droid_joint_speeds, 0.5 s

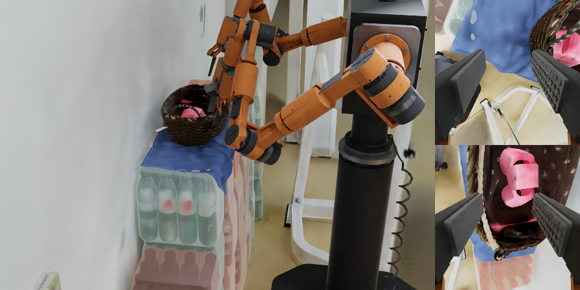R joints 156 -80 -103 -101 34 143 -62, 469 -262 431, 30 6 -95, 95 1 30, 50. L joints -134 -104 155 -105 -28 112 -114, 446 -26 402, 26 -28 -92, 44 -82 37, 47. Camera 154 1774 1264, 14 -87 -47, -99 -16 0

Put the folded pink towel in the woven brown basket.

done
